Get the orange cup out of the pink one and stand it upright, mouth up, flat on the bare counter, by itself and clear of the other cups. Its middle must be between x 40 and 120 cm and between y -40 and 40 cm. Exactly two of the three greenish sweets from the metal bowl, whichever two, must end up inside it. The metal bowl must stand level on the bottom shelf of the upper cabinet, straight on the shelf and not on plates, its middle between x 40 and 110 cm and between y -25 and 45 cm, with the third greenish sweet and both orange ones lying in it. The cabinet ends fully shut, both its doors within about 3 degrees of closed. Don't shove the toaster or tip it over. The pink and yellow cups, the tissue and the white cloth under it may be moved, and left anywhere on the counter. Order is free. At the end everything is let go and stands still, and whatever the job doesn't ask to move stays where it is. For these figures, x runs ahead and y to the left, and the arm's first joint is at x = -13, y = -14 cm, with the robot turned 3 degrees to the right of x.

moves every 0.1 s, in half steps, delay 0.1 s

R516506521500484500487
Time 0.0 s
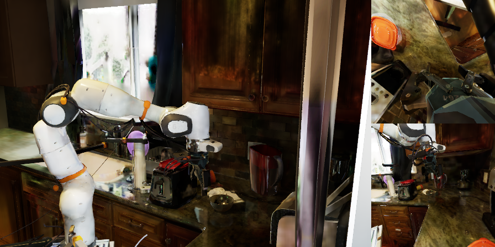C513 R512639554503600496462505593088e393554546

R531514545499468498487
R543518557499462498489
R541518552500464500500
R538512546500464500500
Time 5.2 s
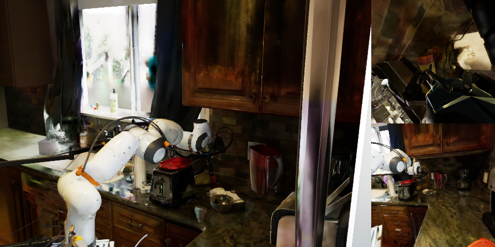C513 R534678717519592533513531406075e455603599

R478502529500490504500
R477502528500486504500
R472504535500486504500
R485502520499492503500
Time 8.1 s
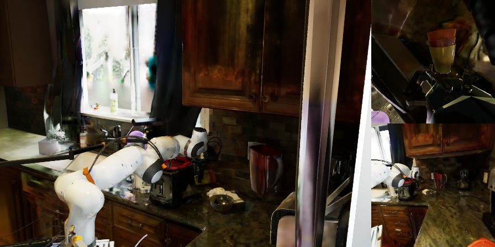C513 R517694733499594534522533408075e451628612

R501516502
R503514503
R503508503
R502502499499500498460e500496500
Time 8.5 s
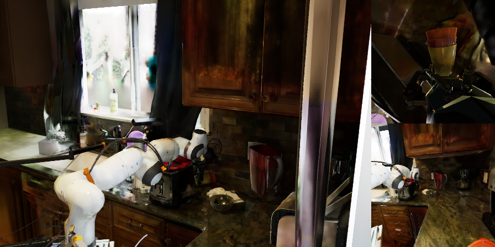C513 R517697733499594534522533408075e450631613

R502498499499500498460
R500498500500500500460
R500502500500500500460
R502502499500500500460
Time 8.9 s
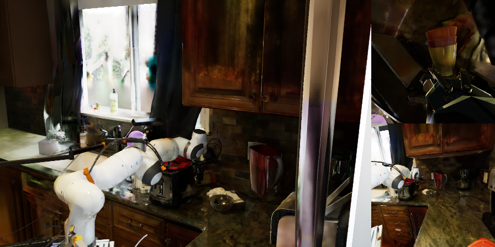C513 R517697733499594534522533408059e450631613

R502502499499500498460
R502502499499500498460
hold
hold
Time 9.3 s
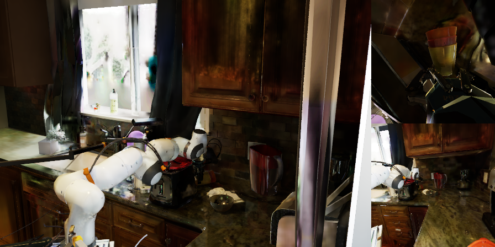C513 R517697733499594533523533408059e450631613

hold
hold
hold
hold
hold
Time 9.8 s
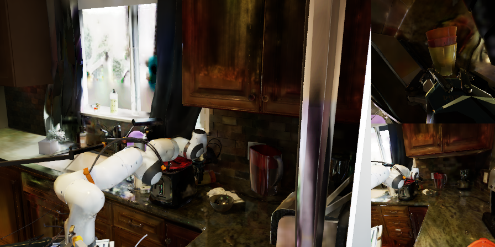C513 R517697733500594534522533408059e450630613

hold
R499480498
R498458496
R504432494503500501490
R509422491505498502490
R534426474512496501490
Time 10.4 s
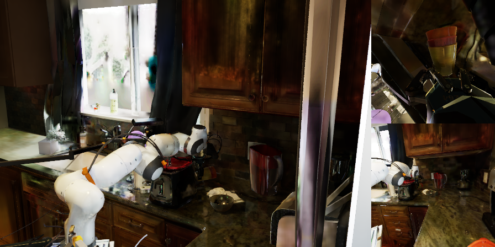C513 R518688732500594534523533408059e451623610

R555428462520496500490
R555444451516500502490
R541462453508504503490
R529476461501512502490
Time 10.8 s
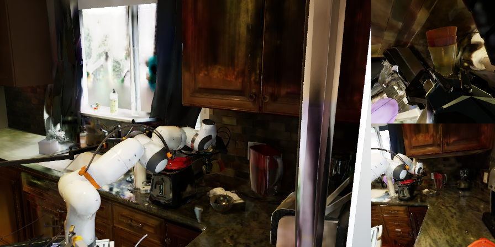C513 R530677723500591542522541412059e457610600

R531480456498518501490
R534484443496520502490
R532486444496522502490
R531490447495522502490
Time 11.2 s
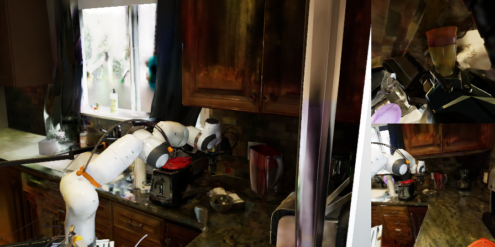C513 R538674712505592540509539409059e459603594

R531488447495520502490
R532486444495522502490
R529486441493524503490
R525486443493524503490
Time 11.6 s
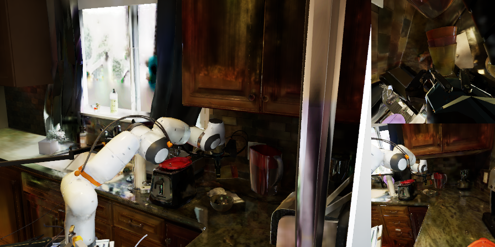C513 R545674699510594534492535407059e459598589

R523488444493526503490
R523490439493528503490
R518488437493528503490
R512488438493532503490
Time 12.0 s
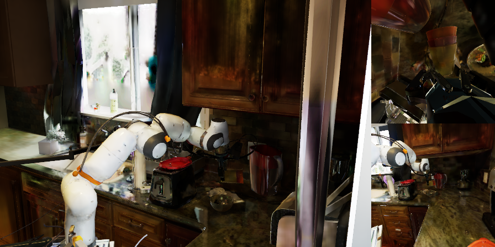C513 R551673685514596526472529408059e458592586

R509488437491534504490
R504490439491534504490
R500490441491534504490
R499490439491536504490
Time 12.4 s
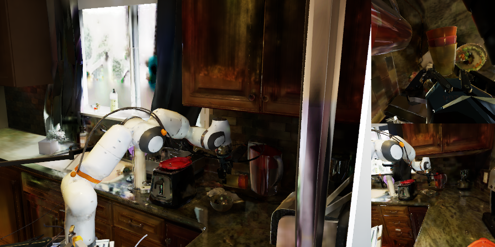C513 R554673670516597516448522417059e456587583

R500490441491536504490
R501490443493534503490
R500492441493534503490
R499490439491536504490
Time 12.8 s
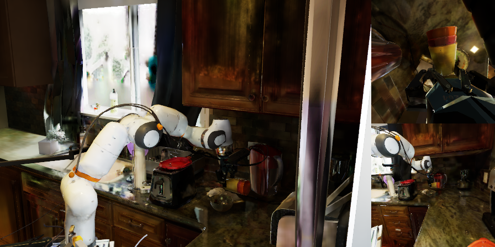C513 R554673656515599505427515434058e453582580

R500490441491536504490
R500490445491534504490
R501490443491534504490
R500490441491536504490
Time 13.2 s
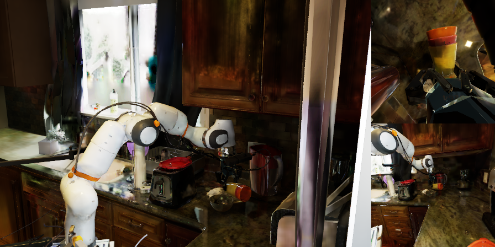C513 R555672642512599494411508456058e451580579

R501488443493536503490
R501496443494532505490
R502500440495530504490
R503510442497526503490
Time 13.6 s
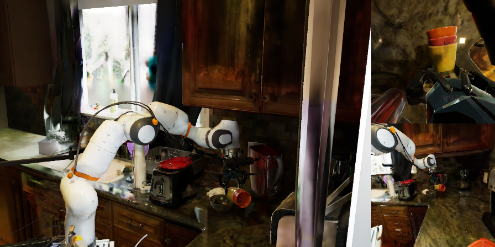C513 R555673628506599486402504481058e451579577

R503514444501522502490
R503520448503518503490
R506522449504516500490
R507526451504514500490
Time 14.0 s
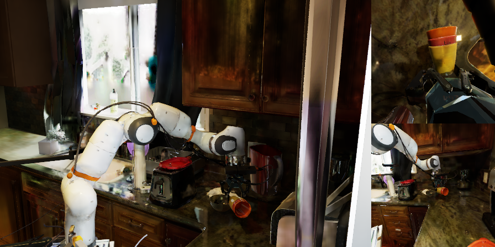C513 R557678614502599485400501498058e452578573

R506530454506510499490
R505526458506508499490
R504520465504506500490
R503514477504506500490
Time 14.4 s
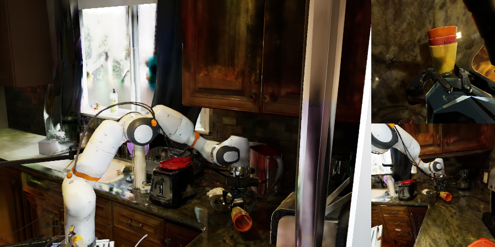C513 R558685602500599487400501507057e453578570

R504504494
R505504496
R504504494502502499490
R505506491
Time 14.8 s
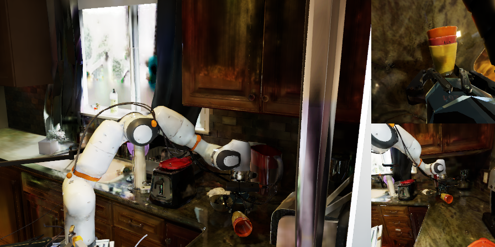C513 R558688598500599488400501510057e454578568

R506504493504502500490
R504502500
R504500498
R504502498502502499490
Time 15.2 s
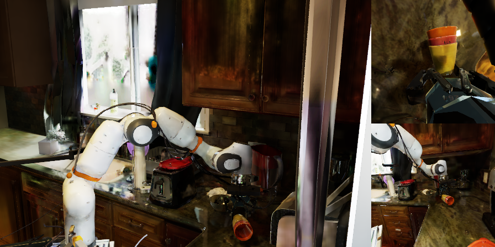C513 R559690595500599490401501512057e454578567

R504502498
R503498503
R503496507
R504494509
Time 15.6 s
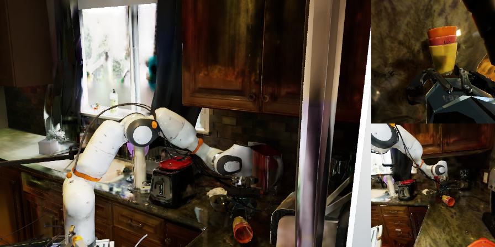C513 R559691593500599490401501513057e454578567

R504494509
R502496505
hold
hold
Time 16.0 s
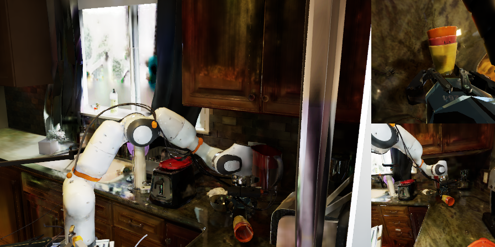C513 R559691594500600490401501512057e454578567

hold
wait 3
R501510502496500500490
R501518502491500500490
R503520501487502499490
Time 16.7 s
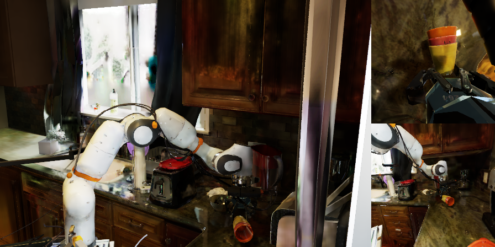C513 R559692594500599489401501512057e455579568

R504514498488502499490
R503510497493500499490
R503512497
R503514497
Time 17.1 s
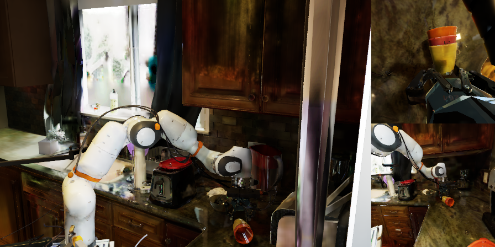C513 R559695594500599483401502513057e456581570

R504510498
R502504499
hold
hold
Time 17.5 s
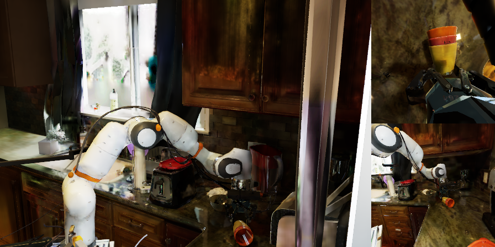C513 R560697594500598483401502513057e457582570

hold
R499500498497500499514
R499500498497500499514
R500500500500500500514
R499500498500500500509
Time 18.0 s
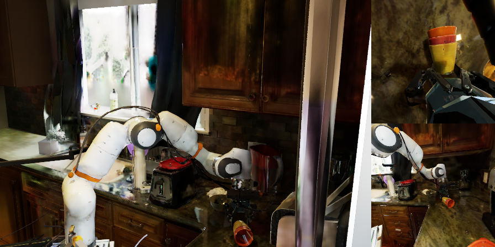C513 R560697594500598482401503513066e457582571

hold
hold
hold
hold
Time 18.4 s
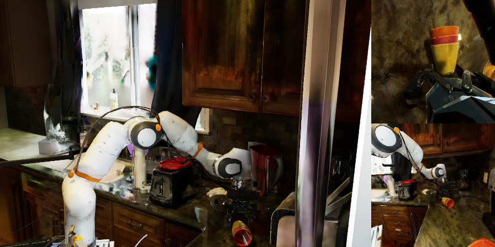C513 R560697594500598482401503513071e457582571

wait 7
R500468500
R501434502
R497410499501502502500
R497414499501504502500
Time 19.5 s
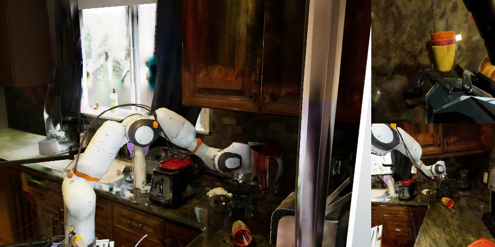C513 R560687594501598482401503513071e454579570

R500448491505518496460
R501470487508530492460
R498490481509532491460
R500492485509534490464
